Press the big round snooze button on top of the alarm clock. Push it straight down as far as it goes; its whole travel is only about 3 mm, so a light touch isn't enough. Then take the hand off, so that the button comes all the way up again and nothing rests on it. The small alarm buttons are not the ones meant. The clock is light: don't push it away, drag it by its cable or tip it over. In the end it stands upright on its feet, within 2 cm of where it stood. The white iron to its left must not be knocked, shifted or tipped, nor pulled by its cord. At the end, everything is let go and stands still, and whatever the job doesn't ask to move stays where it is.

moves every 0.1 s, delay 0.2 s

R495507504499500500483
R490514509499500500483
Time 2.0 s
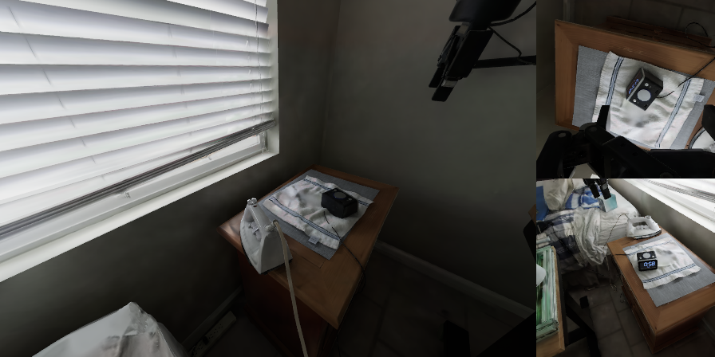C529 R587511354500598522449519416087e670406264

R483524516498500500468
R477532522497500500477
R478530523496501500485
R476532527496501500477
R475533529496501500483
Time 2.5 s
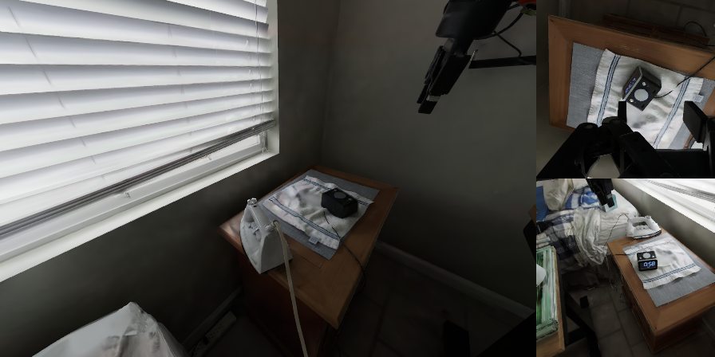C529 R584517355500598520450517415055e664405269

R473536530496501500483
R473540530496501500471
R472542530495501500480
R473543530495501500482
R473544529495501500473
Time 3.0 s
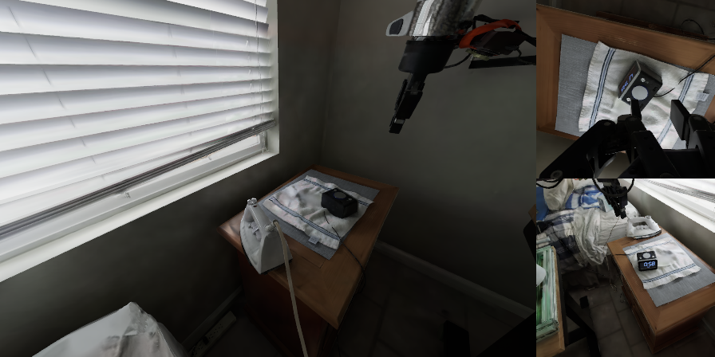C529 R576530362500599516450514414031e650403284

R474545529496500500482
R475545528496500501483
R477546527496499501492
R479547526496499501500
R480547525496499501500
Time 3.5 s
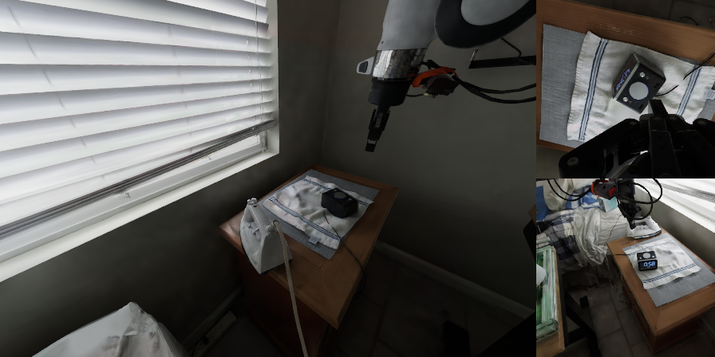C529 R568546369501599511449510414000e634407300

R480548524496499501500
R481549522496499501500
R483543519496499501500
R484540516496500501500
R485535514497500501500
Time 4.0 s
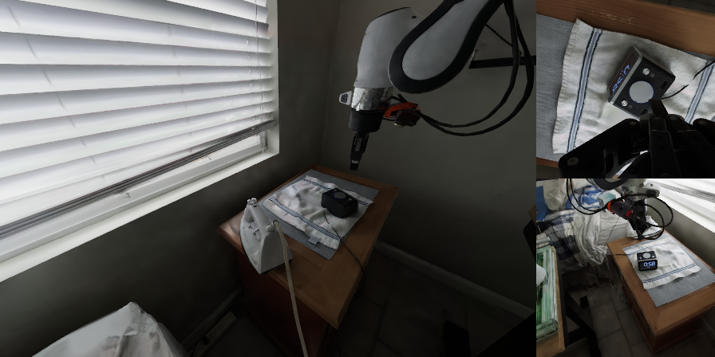C529 R564562375501600506449506414000e621415313

R487530513497499502500
R489521511
R491517510
R492514509
R492513507
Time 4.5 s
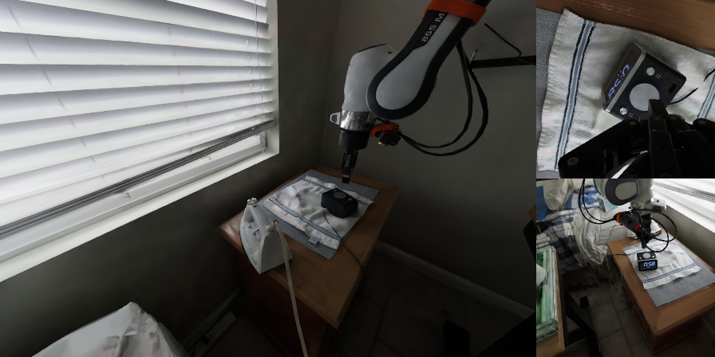C529 R561575377502600502450503414000e614423321

R492512506
R493509506
R493508506499500502500
R494508506
R494507506
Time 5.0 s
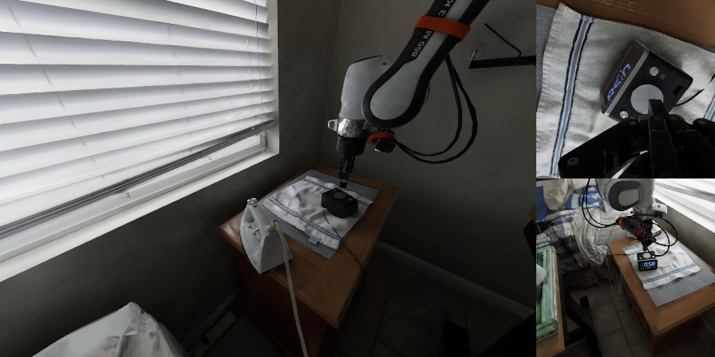C529 R560579378502600502450502414000e612427324

R494507506
R494506506
R495504506
R495502505
R495501505
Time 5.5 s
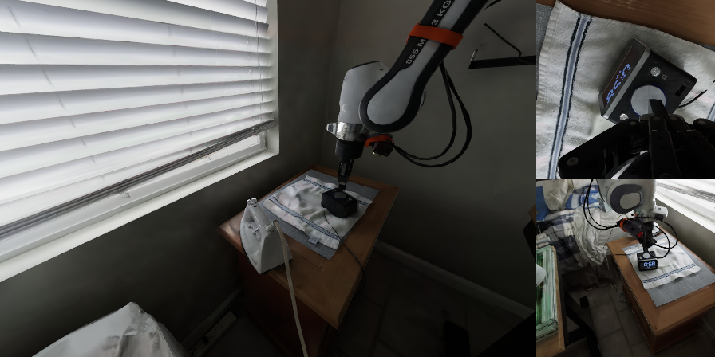C529 R560582378502600501449502414000e611428325

R495500505
R495499505
R496500504
R498500503
hold
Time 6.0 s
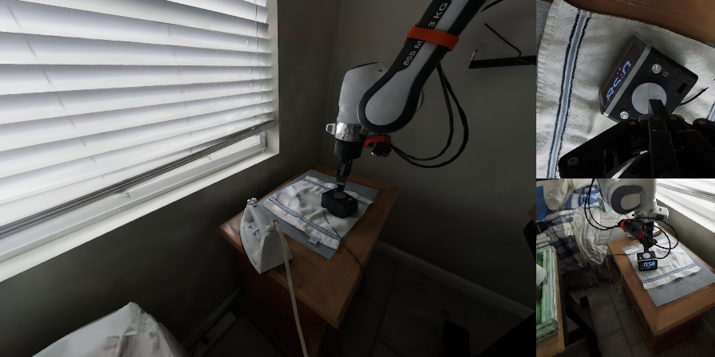C529 R559582379501600501450501414000e611429326

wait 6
R501502500
R501505500
R502508500
R502510500
R502511501
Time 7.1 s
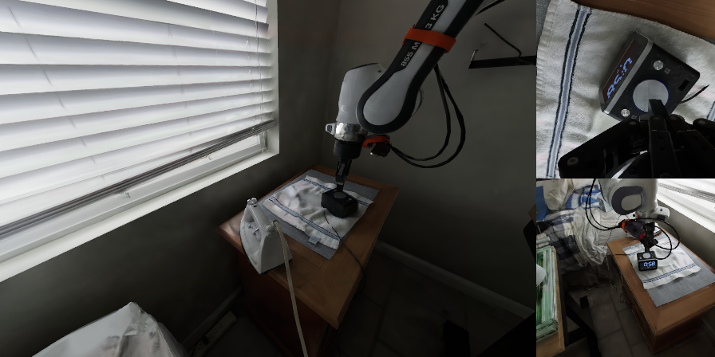C529 R559582379500600501450501414000e611430327

R501511502
R501511502
R501511503
R501510503
R501510503
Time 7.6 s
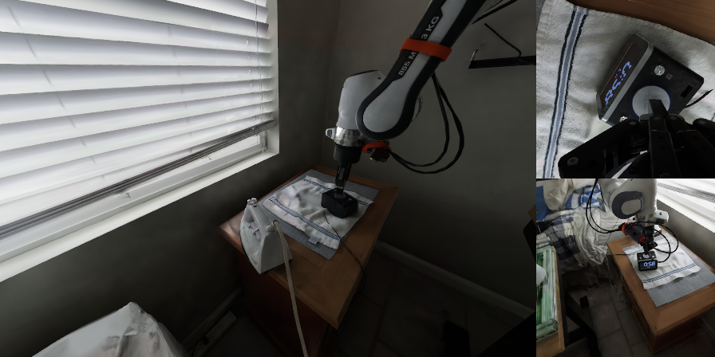C529 R559586379500600501450500414000e610432328

R501510503
R501510503
R501512503
R501514502
R501515502
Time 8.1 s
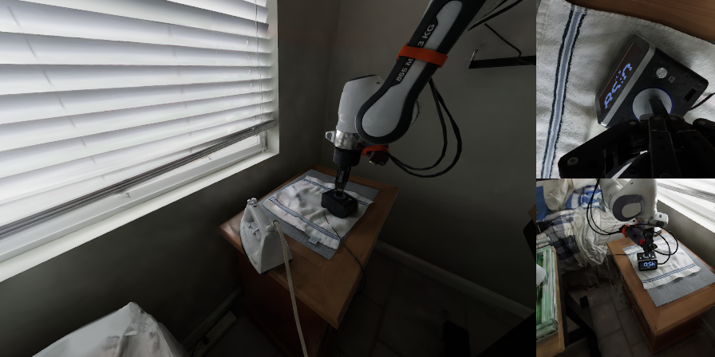C529 R559588379499600500450500414000e609433329

R501518502
R501521502
R500500500
hold
R500499500
hold
R501494499
R501488499
R501476499500500500514
R502465498500500500508
R504454496499500499532
R507445494498500498523
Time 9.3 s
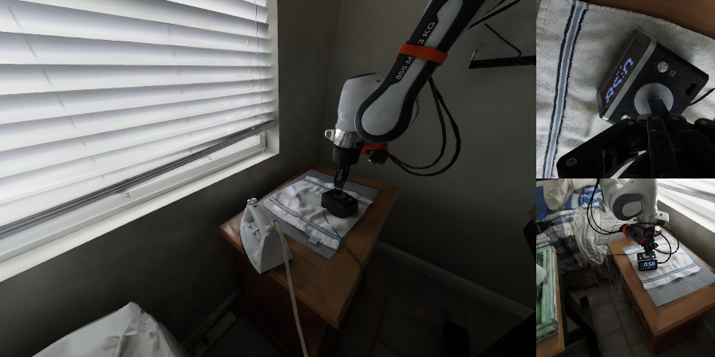C529 R558586380498600501450500414007e610432328

R509442492498500498540
R511442490498500498540
R512450489499500498540
R512459488499500498540
R512471488499500498540
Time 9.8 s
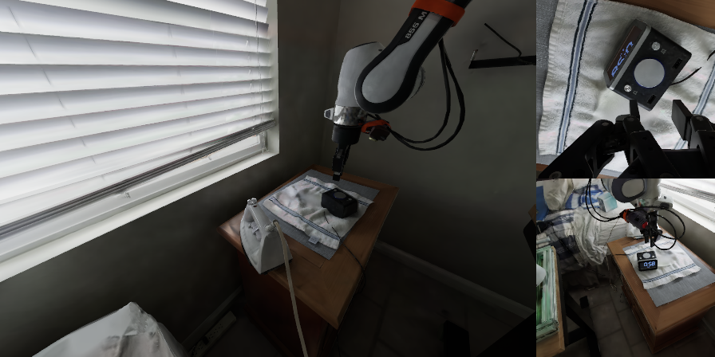C529 R556570382498600502449500414042e615424323

R512480488498500498532
R511487489498500498524
R511491490498500498515
R510493491498500498506
R510493491
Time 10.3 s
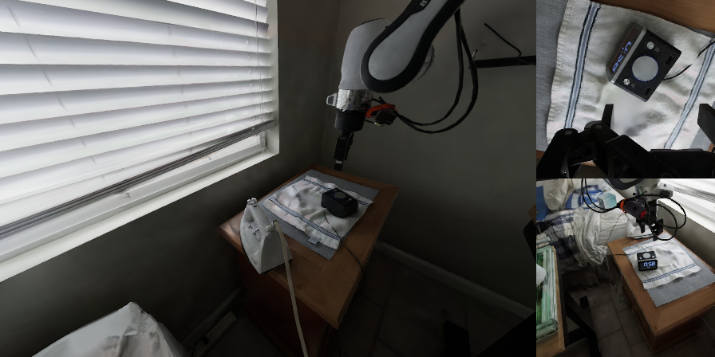C529 R557562381498600502450501414084e619419318

R509493491
R508493493
R505494495
R503496497
R501499499
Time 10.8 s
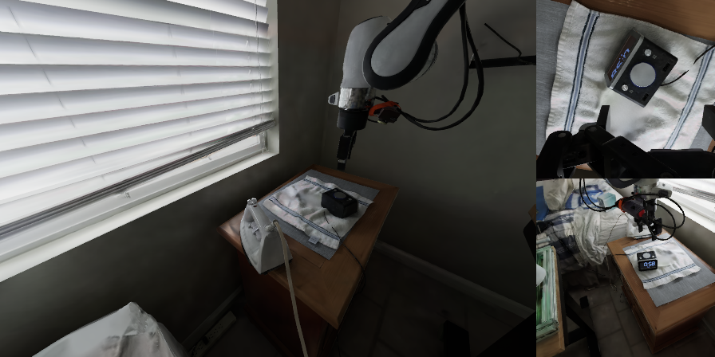C529 R559561380500600500450500414087e620418318

hold
R499502501
R499502501
R499502502
R499502502
R499502501
R498502501
R498502501
R498502501
R498502501
R499502501
R498502501
R498501502
R498501502
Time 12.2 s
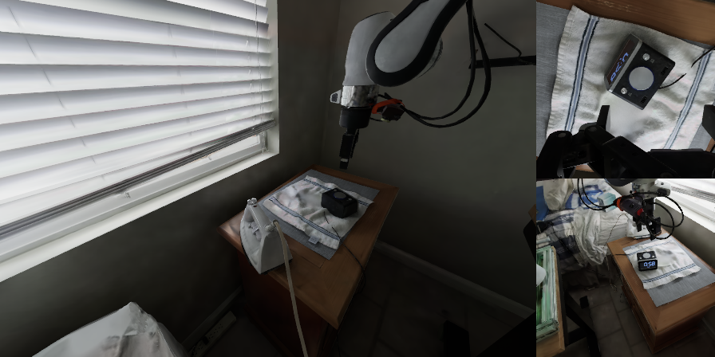C529 R559560379500600500450500414087e621417317

R498500502
R498500502
R499500502
hold
hold
hold
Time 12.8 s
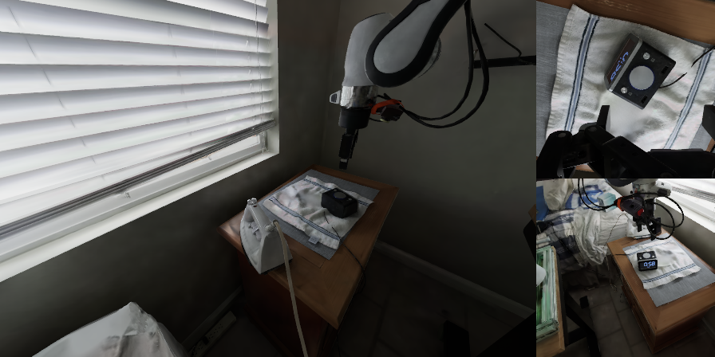C529 R559561379500600500450500414087e621418317

hold
hold
hold
hold
hold
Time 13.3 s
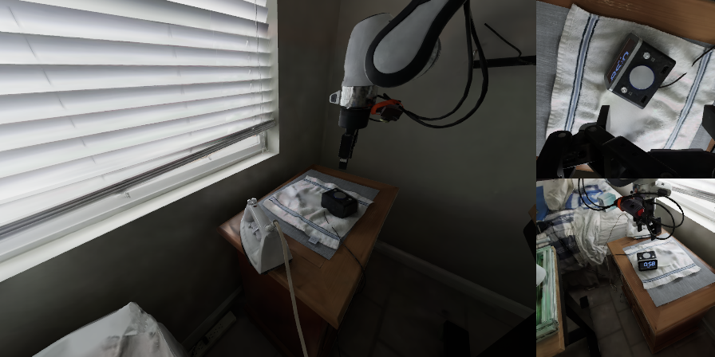C529 R559561379500600500450500414087e621418317

hold
hold
hold
hold
hold
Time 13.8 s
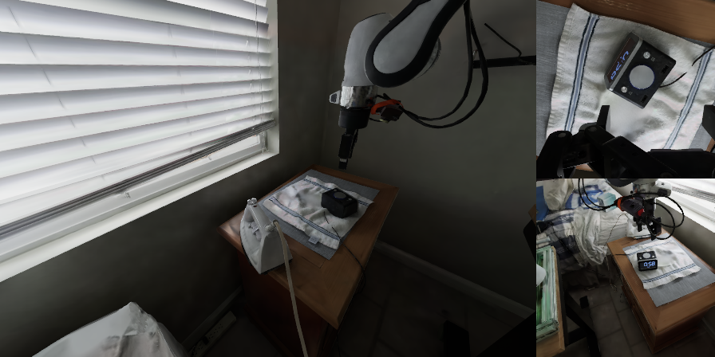C529 R559561379500600500450500414087e621418317

hold
hold
hold
hold
hold
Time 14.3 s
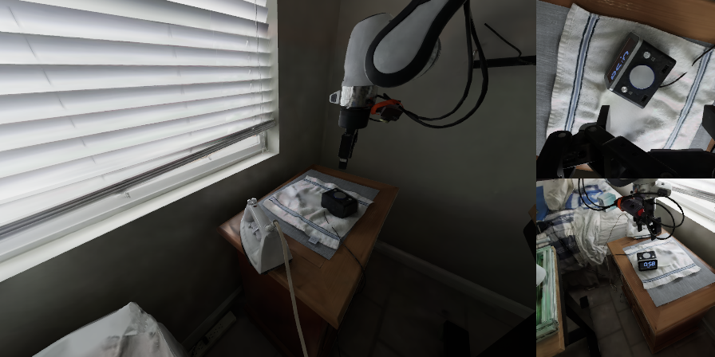C529 R559561379500600500450500414087e621418317

done
